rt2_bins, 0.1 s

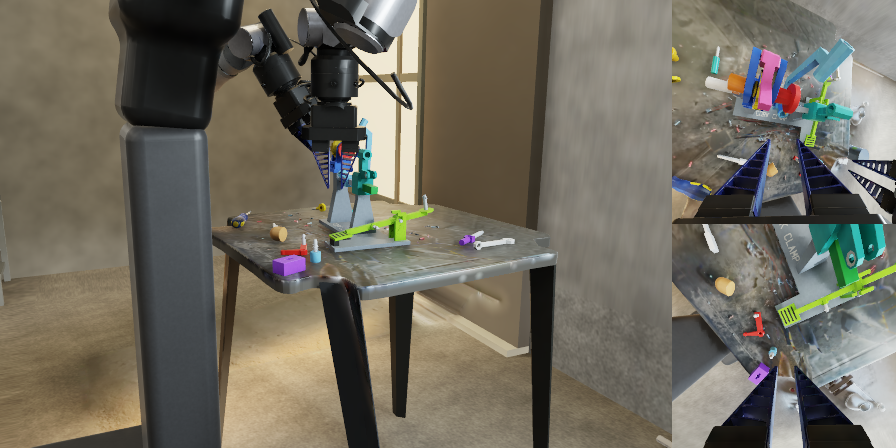R 241 -116 146, 2 8 -100, 90 -44 -2, 24. L 300 100 190, 47 -27 -84, 16 -91 38, 38. Camera -218 -1180 325, 39 90 -22, 92 -40 0

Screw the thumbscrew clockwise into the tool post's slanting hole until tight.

0 120 124 121 126 128 122 197 127 129 129 122 135 132 165
